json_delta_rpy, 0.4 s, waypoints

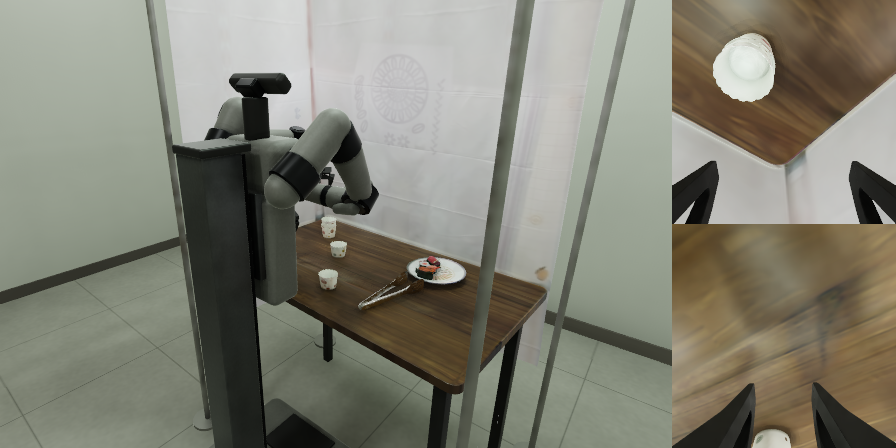R 280 223 90, 6 -4 -100, 52 86 0, 33. L 530 308 192, 11 7 -99, -58 82 0, 78. Camera -627 -767 625, 72 61 -34, 65 -76 0

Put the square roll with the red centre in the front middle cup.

{"right": {"position": {"x": 88.3, "y": -150.3, "z": 6.3}, "rotation": {"roll": -0.5, "pitch": -0.3, "yaw": -2.5}}, "left": {"position": {"x": 0.1, "y": 0.0, "z": 0.0}, "grip": 0.88}}
